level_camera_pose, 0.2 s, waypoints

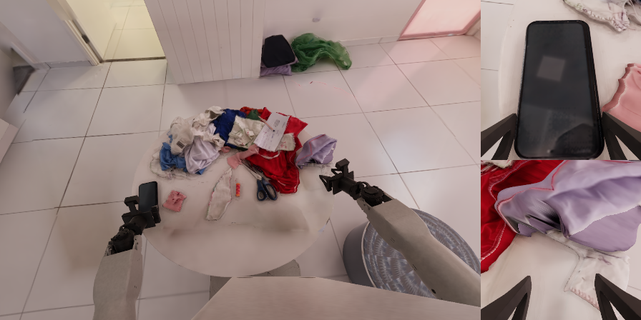R 366 787 347, -35 61 71, 90 1 44, 61. L -407 810 199, -14 72 68, 98 -1 21, 83. Base. Head 0 62. Camera 845, -2 88 47, 100 2 0
R591697337465561571590501544061 L398703300486572568598499521083 B500500500 E500500

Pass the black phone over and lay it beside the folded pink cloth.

R591697337465560572590501544062 L397705300486572568598499521072
